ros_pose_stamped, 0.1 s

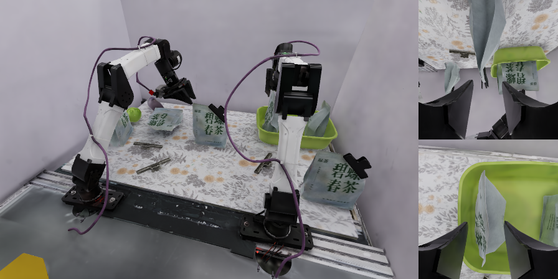R 563 -300 214, 77 -1 -63, 1 -100 3, 48. L 421 64 213, 3 -42 -91, 100 -4 5, 42. Camera -365 -186 576, 80 17 -57, 20 -98 -1
right_pose: {position: {x: 0.5628, y: -0.3004, z: 0.2137}, orientation: {x: 0.904, y: 0.010, z: 0.427, w: 0.009}}
right_gripper: {position: 0.0480}
left_pose: {position: {x: 0.4210, y: 0.0637, z: 0.2131}, orientation: {x: 0.707, y: 0.673, z: -0.139, w: 0.167}}
left_gripper: {position: 0.0417}

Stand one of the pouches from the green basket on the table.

right_pose: {position: {x: 0.5672, y: -0.2991, z: 0.2109}, orientation: {x: 0.905, y: 0.009, z: 0.425, w: -0.015}}
right_gripper: {position: 0.0476}
left_gripper: {position: 0.0416}
